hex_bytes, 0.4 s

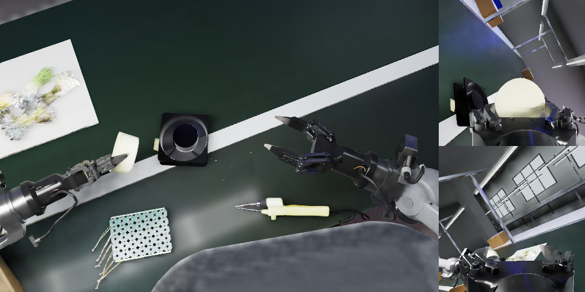R 101 729 248, -92 -5 39, 31 52 80, 88. L -191 789 220, 86 12 49, 30 -90 -32, 77. Camera 954, 0 96 29, 100 0 0

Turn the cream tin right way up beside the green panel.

7987A791A8C387D84D00085887D8C07718B46FA935
